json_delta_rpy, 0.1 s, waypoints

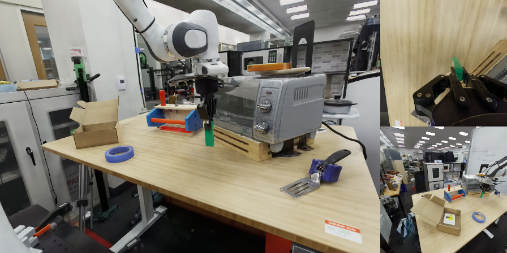R 572 -141 104, 2 0 -100, 99 11 2, 15. Camera -18 -437 299, 81 51 -28, 51 -85 -7

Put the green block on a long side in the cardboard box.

{"arm": {"position": {"x": -23.7, "y": 85.3, "z": 46.9}, "rotation": {"roll": 0.5, "pitch": -0.8, "yaw": 5.0}, "grip": 0.00}}
